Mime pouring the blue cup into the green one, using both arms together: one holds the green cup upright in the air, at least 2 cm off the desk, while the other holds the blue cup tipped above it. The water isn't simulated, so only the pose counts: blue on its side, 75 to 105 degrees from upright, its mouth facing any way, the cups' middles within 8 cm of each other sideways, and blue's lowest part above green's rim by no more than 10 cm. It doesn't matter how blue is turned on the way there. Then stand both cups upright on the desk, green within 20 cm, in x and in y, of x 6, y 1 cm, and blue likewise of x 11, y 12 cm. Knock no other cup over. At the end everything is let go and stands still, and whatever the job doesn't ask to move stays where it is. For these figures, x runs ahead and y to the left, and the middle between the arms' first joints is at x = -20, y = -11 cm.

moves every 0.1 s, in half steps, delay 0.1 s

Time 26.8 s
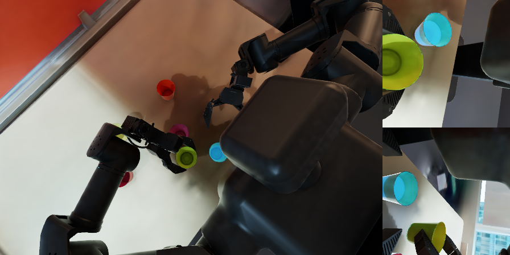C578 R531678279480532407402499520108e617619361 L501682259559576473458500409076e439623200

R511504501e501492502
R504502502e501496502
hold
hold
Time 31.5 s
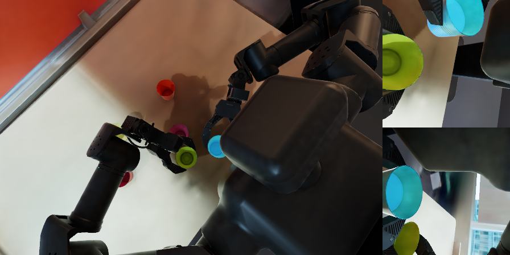C578 R524667263479531407402500522073e614622361 L501682259559576473458500409076e439623199

R493488498 L491494502500498500490
R489478496502498499490 L484488505500494500490
R486472496 L476490509501490502490
R486472496 L475496507501486502490
R486476496 L479498506500484500490e495478484
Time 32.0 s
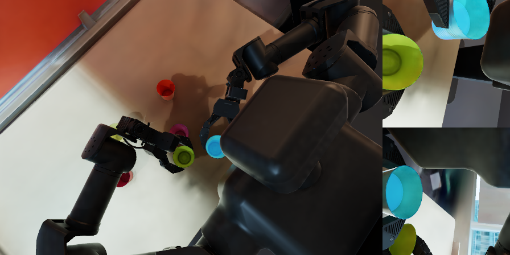C578 R522663263480531407402501521073e612623361 L498680260560577476462501407076e439621198

R485478494 L482500507500486500490e496476485
R483478495495502494490 L484502502498488501490
R482476494492504486490 L488502502498486501490
R481480495488506476490 L493500501500486500490
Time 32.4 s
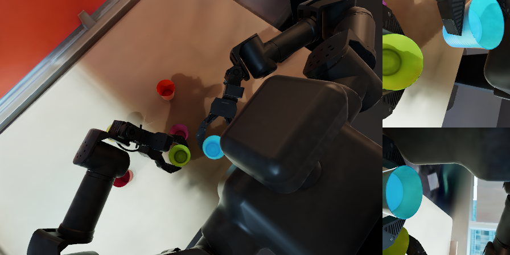C578 R519658262481530407403505522073e610624362 L495680261562577482471501404076e438618194

R481478495488506472490 L496500501500486500490
R479480496486508470490 L494500502500486500490
R478482495486508470490 L496500501500486500490
R476486496486508470490 L496500501500486500490
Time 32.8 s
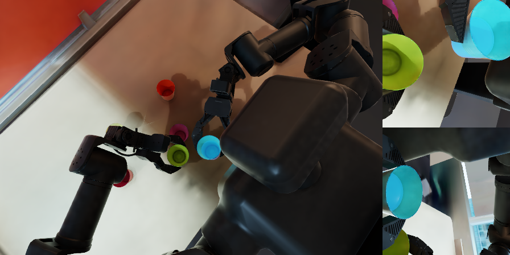C578 R515654260482524405407528525073e606626362 L494680262563577488481501402076e439617190

R473486496486508470490 L498500501499486498490
R473486496485508468490 L497500502499486498490
R473488496485508468490 L496502501500488500490
R472490497486508470490 L496502501500488500490
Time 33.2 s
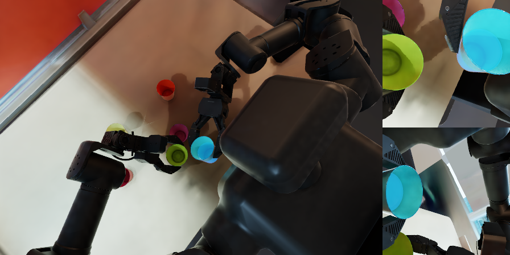C578 R511650259481518403418551526073e600630362 L493680263564577494490501400076e440616186

R473490496486508470490 L497502500500486500490
R473492496485508468490 L497500500500486500490
R473494496485508468490 L497500500499486498490
R472494494485508468490 L496502501499486498490
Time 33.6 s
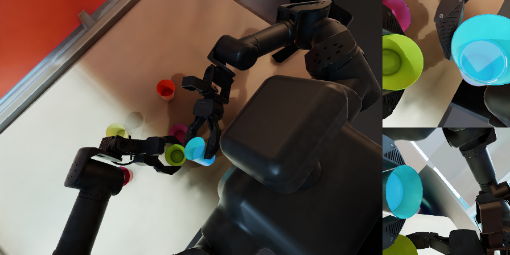C578 R506648258479512403434571524073e594633361 L492680263564577500500501400076e440615182

R472494494485508468490 L494502499500486500490
R474496493485508468490 L496500501500486500490
R475498494485506468490 L497500500500488500490
R486500496492502481490 L499502498500492500490
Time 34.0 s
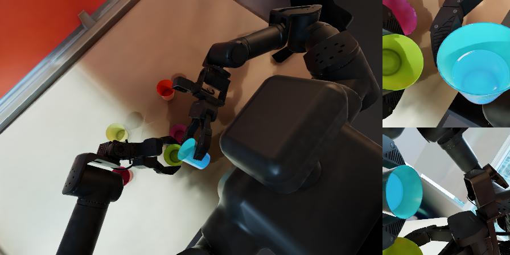C578 R500646257475507403453587518073e590636360 L491680263564577507509501400076e442614178

R485500497493504482490 L499502498499492498490
R483496495490506478490 L498502501499490498490
R483498495489504480490 L497502500500492500490
R482492497488506476490 L494494502500490500490
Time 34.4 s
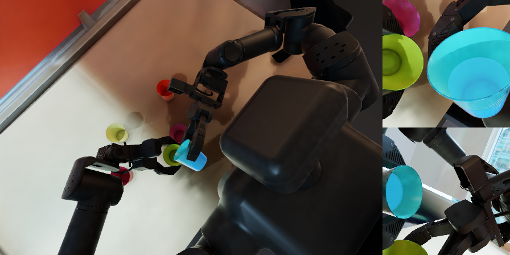C578 R497645256473504404467593514073e587637360 L491680264564577510515501401076e442613176

R481486495486508470490 L490486503500488500490
R479484493485508468490 L487484503500486500490
R479486493485506468490 L485482504500486500490
R479484493487506474490 L485482504500488500490
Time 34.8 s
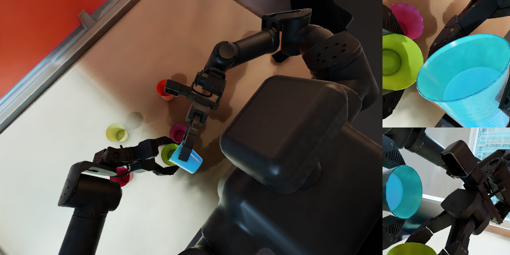C578 R492642255468501405488599505073e585638359 L489677264563576515523500403076e444611173

R479484493489506480490 L487482506501492502490
R491490495494502489490 L493490503
R499496496 L497496502
hold
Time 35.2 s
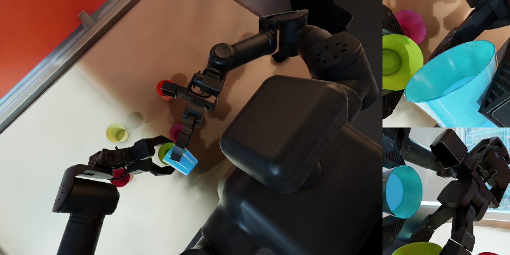C578 R489640254465500406500600500073e583639359 L487675265562576518527501404076e444610171

hold
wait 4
R506510501505500506490 L497504500500496500490
R511520501512500511490 L494508499499492498490
R515524503518502519490 L493512498499488498490
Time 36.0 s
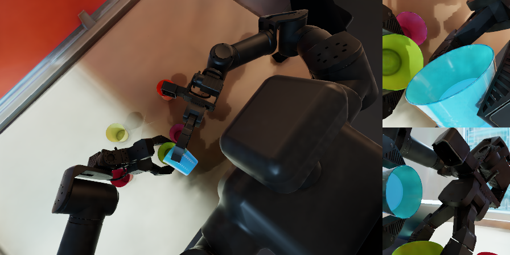C578 R490641254465501406497600503073e584639359 L487675265561577520530501404076e445609170

R515524503522502524490 L493514498497488500490
R512524503523504525490 L498514497497488500490
R511522501523504525490 L499512498499490498490
R514522502523502525490 L498514497499490498490
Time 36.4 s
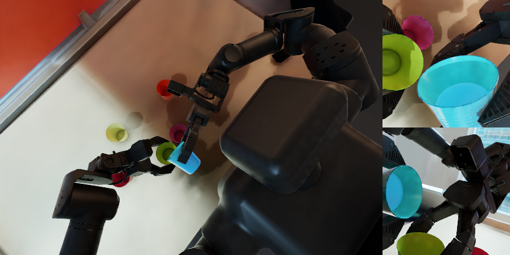C578 R492647255463511408480596519073e588637359 L485677266559577525538501407076e446609168

R514520502523502525490 L496514498499488498490
R514522502523502525490 L496512495499488498490
R514522499521502527490 L496512495499488498490
R513522500521504527490 L498514497500488500490
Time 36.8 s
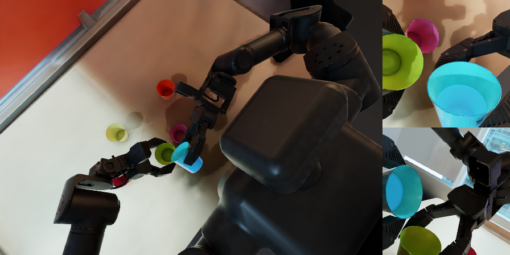C578 R494652255458519411463586535073e593636360 L483679266557577530546501411076e447608165

R516522500523504525490 L498514497500490500490
R517522499523502525490 L499514496499490498490
R517522499523502525490 L498514497499488498490
R517522499522502524490 L498512497499488498490
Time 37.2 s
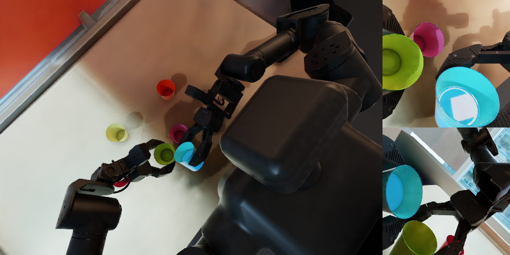C578 R496657256452525416449570551073e599635359 L482681266554577535553501415076e449608163

R516522498522502524490 L498512497499488498490
R516524498523502525490 L498514497499490498490
R517524496522502524490 L498514497499490498490
R519522498522502524490 L498514497499488498490
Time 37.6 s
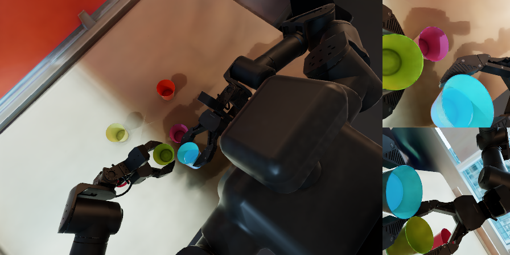C578 R498663257445530422439549562073e604634358 L480683266551576539560501420076e450607161

R517522499522502524490 L498514497499488498490
R517524496522502524490 L498512497499488498490
R517524496522502524490 L498512497499488498490
R517524496522502524490 L498514497499490498490
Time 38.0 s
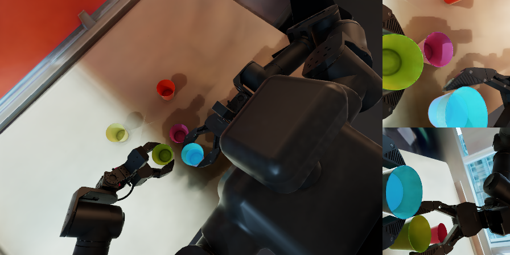C578 R500668257438532429433525570073e610633356 L479685266547576544567501426076e452606159

R517524499522502524490 L499514496499490498490
R517526499518502519490 L496514495497490500490
R517528499514502514490 L496514495497492500490
R516528500506500508490 L499514498
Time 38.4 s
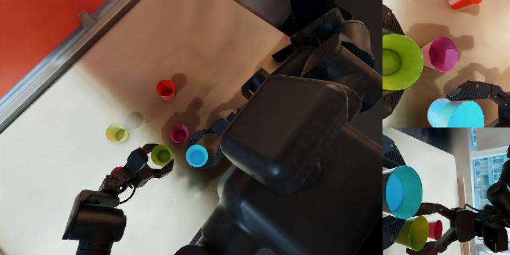C578 R503672257431532434432503573073e613633355 L477687266544577547572501431076e453606158

R516528500 L500514497
R514528502 L498514497
R514526502 L498516497
R513526500 L499516498
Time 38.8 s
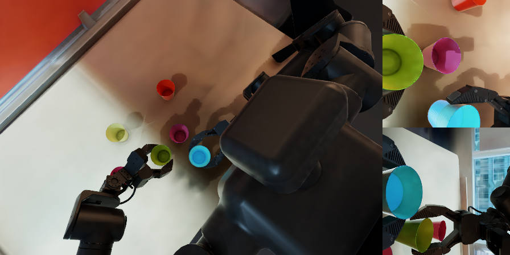C578 R505678257431531435432501573073e615633354 L476689266543577547573501432076e453607158

R513528500 L499516498
R510526500 L499516498
R509526498 L499516498
R507526499 L500516497
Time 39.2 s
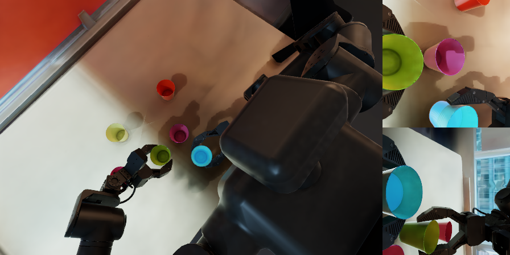C578 R507683258431531435432501573073e616634353 L476692266543577547573500432076e452607159

R506526498 L500516497
R506526498 L503518498
R505526496 L503516498
R503524498 L503514498
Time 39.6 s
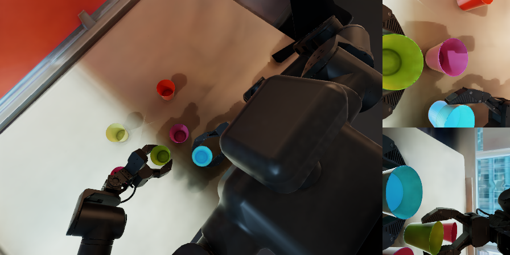C578 R508689258431531435432501573073e616636351 L475694266543577547573501432076e452608159

R503520498 L502514499
R503514498 L502512499
R502510496 L503510498
R500506497 L503508498
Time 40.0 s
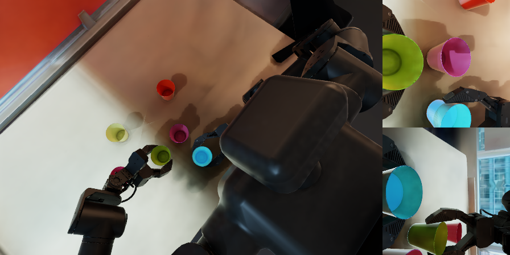C578 R508693258431532435432501573073e615637350 L475696266543577547573500432076e451609160

R502504496 L503506498
R503502498500500500525 L503506498500500500523
R503500498500500500525 L503504498500500500523
R502500499500500500521 L503504498499502498520
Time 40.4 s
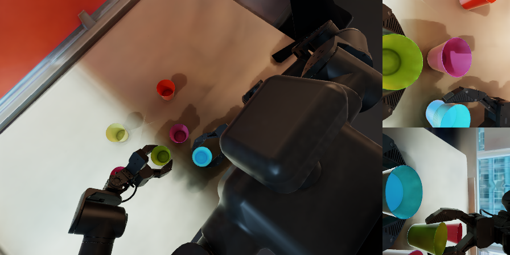C578 R508693258431531435432501573082e615638350 L475697266543577547573501432083e451609160

R502500499500500500510 L502502499500502500509
hold
hold
hold
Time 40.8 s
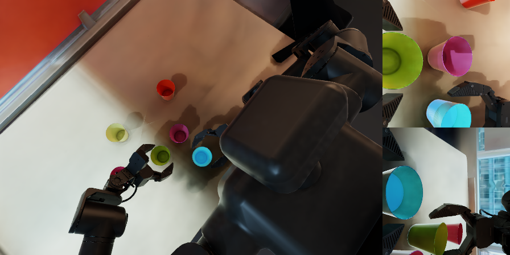C578 R508694258431531435432501573098e615638350 L476697266544577547573501432098e451609160

hold
R510484510 L495478494
R519468518 L489456486
R531452529 L476428483
R536440535 L472414481
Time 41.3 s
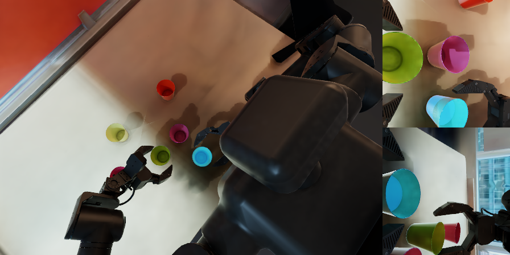C578 R511689260431531435432501573098e617633352 L475691263544577546573499431098e453606157

R536442535 L471414482
R532446533 L475420484
R519470521 L484454492
R506492508 L491484502
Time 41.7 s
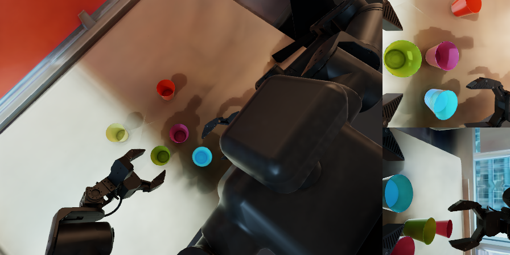C578 R517678266431531435432501573098e622620357 L470676259544577547573500431098e458601151

hold
hold
hold
hold
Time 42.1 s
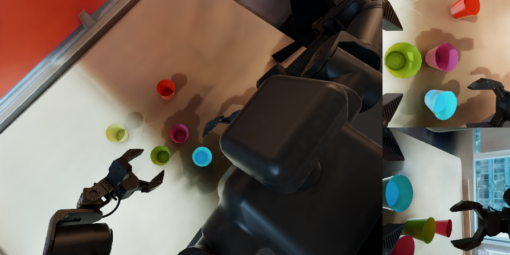C578 R518678267431531435432501573098e622618358 L470675259544577547573500431098e459600151

hold
hold
hold
hold
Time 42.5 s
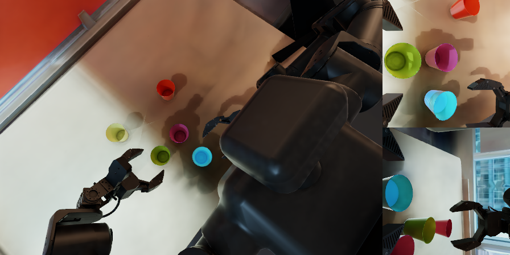C578 R518678267431531435432501573098e622618358 L470675259544577547573501431098e459600151

hold
hold
hold
hold
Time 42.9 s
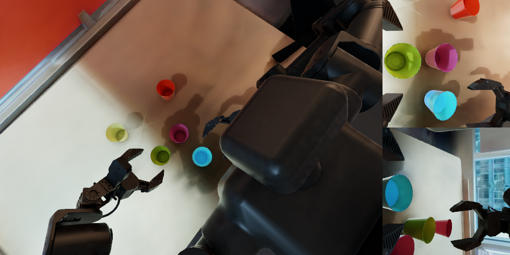C578 R518678267431531435432501573098e622618358 L470675260544577547573501431098e459600151

done
